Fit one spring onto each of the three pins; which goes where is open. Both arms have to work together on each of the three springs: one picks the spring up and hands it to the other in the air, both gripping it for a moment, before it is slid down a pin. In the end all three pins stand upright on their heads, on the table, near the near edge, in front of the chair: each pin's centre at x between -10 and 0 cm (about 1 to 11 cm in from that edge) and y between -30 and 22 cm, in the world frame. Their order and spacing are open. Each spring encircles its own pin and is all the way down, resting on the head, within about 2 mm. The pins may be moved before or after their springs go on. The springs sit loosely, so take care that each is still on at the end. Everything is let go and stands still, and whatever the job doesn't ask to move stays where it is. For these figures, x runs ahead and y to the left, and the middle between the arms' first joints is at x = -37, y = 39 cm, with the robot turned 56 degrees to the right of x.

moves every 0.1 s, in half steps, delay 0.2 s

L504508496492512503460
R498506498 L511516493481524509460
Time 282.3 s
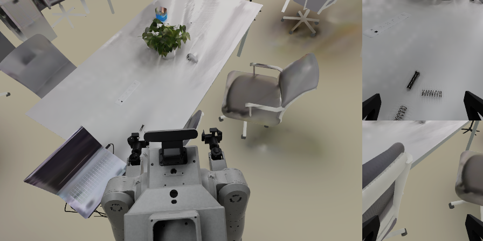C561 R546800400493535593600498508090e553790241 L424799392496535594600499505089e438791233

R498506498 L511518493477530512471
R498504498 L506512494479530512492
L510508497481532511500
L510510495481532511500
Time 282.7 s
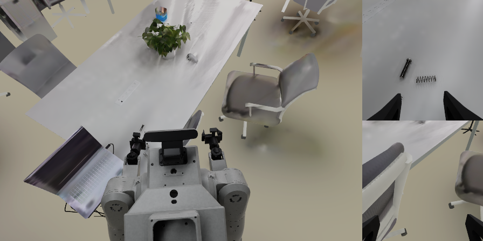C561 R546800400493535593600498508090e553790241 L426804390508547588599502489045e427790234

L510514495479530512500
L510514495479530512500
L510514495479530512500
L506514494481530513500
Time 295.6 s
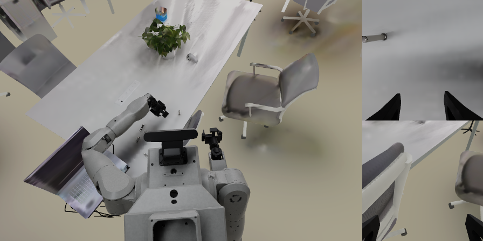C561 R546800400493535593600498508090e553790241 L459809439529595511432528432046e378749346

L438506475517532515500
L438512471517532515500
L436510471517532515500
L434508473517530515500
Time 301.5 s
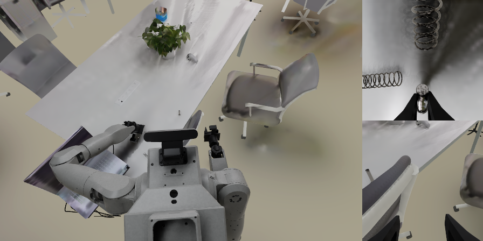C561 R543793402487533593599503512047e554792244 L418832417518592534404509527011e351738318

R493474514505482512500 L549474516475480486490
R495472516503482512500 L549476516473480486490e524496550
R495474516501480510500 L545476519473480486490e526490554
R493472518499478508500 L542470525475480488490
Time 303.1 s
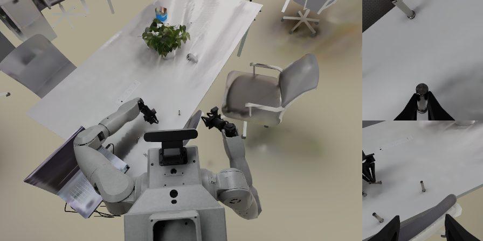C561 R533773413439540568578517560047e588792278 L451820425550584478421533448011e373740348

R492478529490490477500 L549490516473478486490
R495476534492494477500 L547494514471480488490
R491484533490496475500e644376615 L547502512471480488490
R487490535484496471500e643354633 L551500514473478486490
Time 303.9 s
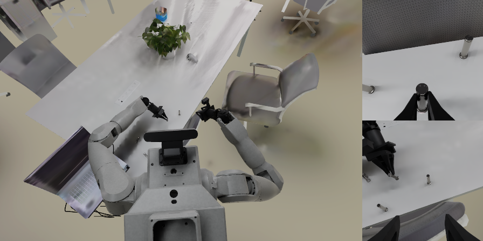C561 R524768420440559555574513567047e616773306 L469818431573561468448518416011e388748355

R504508554475512456500e568314669 L542524507471480488490
R508514559473516452500e553310676 L534530507471478486490
R511520563472520450500e541308678 L518540501483488491490
R515524563470524448500e531308677 L506546496494496498490
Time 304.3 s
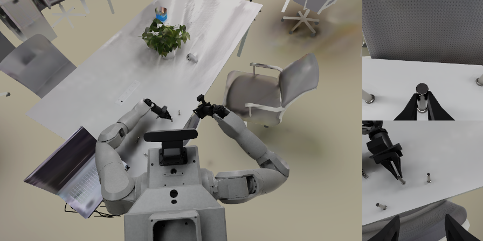C561 R519768423444565551573510567047e622762319 L477821433583547469463504407011e397753356

R521526562472526450500e524316664 L502532498
R525530562475524452500e519328652 L502510502
R529532562477524456500e514336637 L502498506
R533534563481522460500e513346625 L502496504
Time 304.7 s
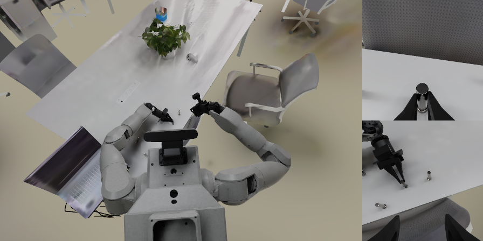C561 R515769425449571548575509566047e623754330 L478829432585544469466499406011e403758355

R536532561485522463500e510354613 L500498504
R536530559486520467500e509362601
R534528557488518471500e507372591
R534524557492518475500e504382581
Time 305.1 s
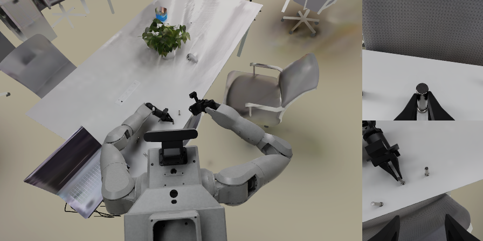C561 R513772428455577545577507564047e624746339 L479829433585543470467500406011e404758356

R532520553494516479500e505392569
R531512546495514484500e504410554
R529506538499512486500e503428540
R526498532501510490500e504446528
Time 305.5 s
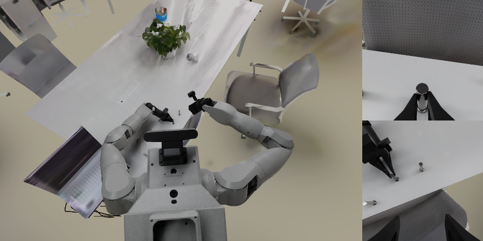C561 R514776431462582543579504561047e624737346 L479829433585543470467500406011e404758356

R518490525502506494500e503466516
R509482519
R503488508
R504502500
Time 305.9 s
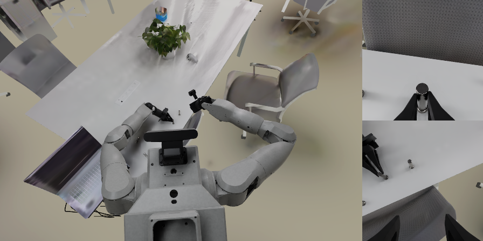C561 R516777435468584545582500558047e624729350 L479829433585543470467500406011e404758356

R504502500
hold
hold
hold
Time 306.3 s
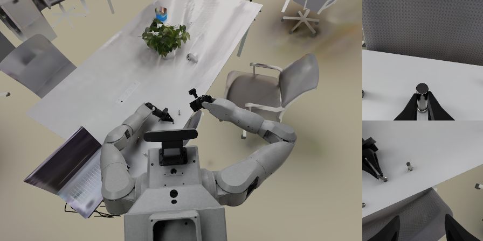C561 R517776435468583545582500558047e624729351 L479829433585543470467500406011e404758356

L500500500500500500537
L500500500500500500537
L500502500500500500529
L500502498498500500509
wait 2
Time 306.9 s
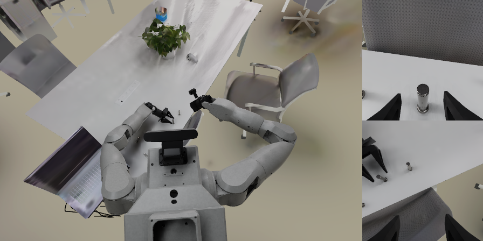C561 R517776435468583545582500558047e625729350 L479828433585543470467500406045e404758356

hold
L496478502
L490452503
L490436505
L475432512
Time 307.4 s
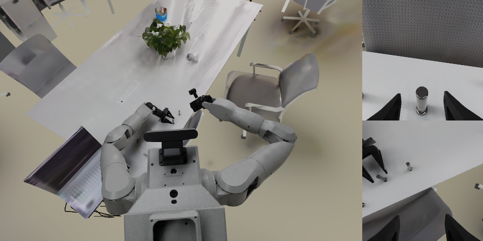C561 R517776435468583545582500558047e625728350 L480827432585543468465499406045e403757356

L455434489506504506500
L441434461509512513500
L434452447509512515500
L434472447509508513500
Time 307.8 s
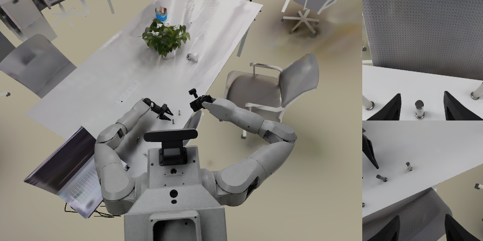C561 R517776435468583545582500558047e625728350 L477813431583545467463501407045e393752354

L440486443507508513500
L445498436505510512500
L448498438505510510500
L446496440507508511500e443488452
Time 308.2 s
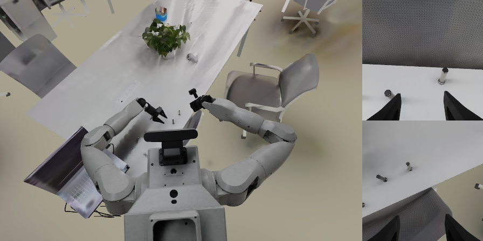C561 R517776435468583545582500558047e625728350 L466807420576554463455502411045e377746348

L463498463506504506500e464496465
L463504459504504506500
L458512447503506510500
L455508432505510510500
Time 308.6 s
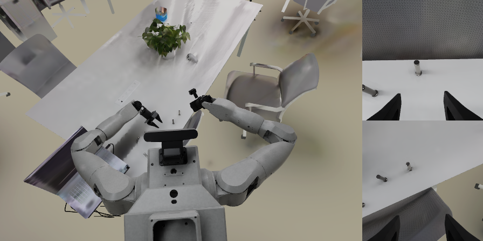C561 R517776435468583545582500558047e625728350 L457806411570560462450504413045e367743340

L465504459502504506500
L461508463504504506500
L458510451505508508500
L455510434505510510500
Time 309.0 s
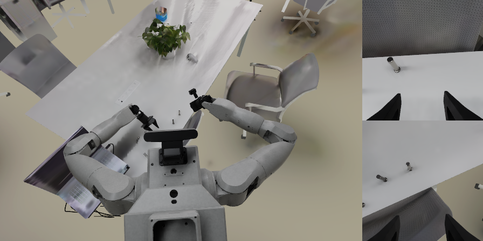C561 R517776435468583545582500558047e625728350 L451807401565565460446503416045e361740334

L465510455504506506500
L463512459504504506500e475498462
L462516451505506508500e473496456
L459518431505510510500
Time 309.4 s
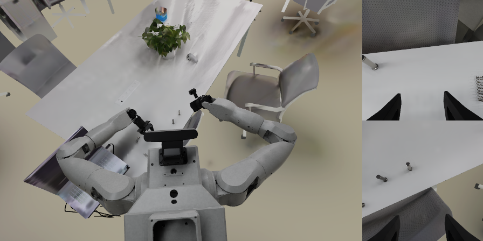C561 R517776435468583545582500558047e625728350 L444809392559570459441503420045e355737328

L467516453501506508500
L465516459503504508500
L461520453505506508500
L458524439505510508500
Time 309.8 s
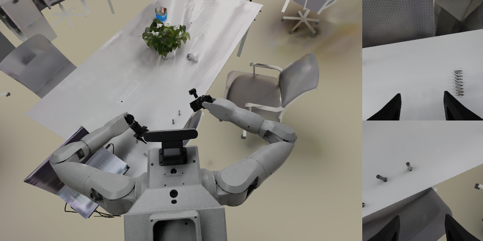C561 R517776435468583545582500558047e625728350 L438812382552574458436501423045e351736320

L467520455502506506500
L472530468503504508500
L480534472506506506500
L482536471504508506500
